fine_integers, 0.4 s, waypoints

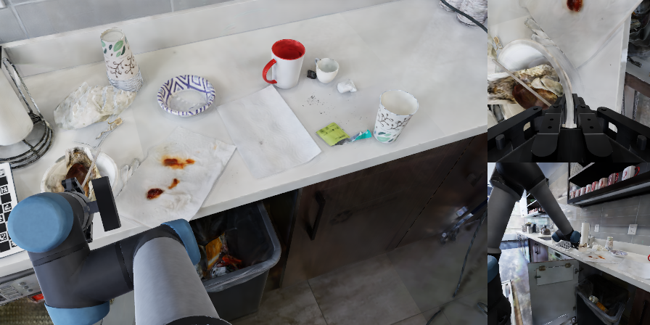R 643 181 61, 58 0 -82, -82 -1 -58, 7. Camera 151 8 759, 57 -19 -80, -31 -95 0
64319,18097,6132,-18732,18650,-5999,676

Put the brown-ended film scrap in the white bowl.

64324,18096,4455,-18748,18668,-5978,0
